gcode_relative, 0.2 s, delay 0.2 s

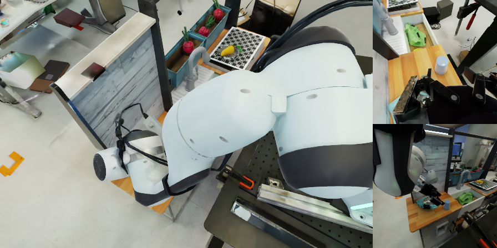R 530 127 97, -20 -71 -68, -97 26 1, 77. Camera 316 408 848, 29 -43 -86, -83 -55 0

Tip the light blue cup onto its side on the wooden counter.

G91 G1 X-4.2 Y-14.8 Z-15.0 A0.0 B0.0 C0.0 S75.8
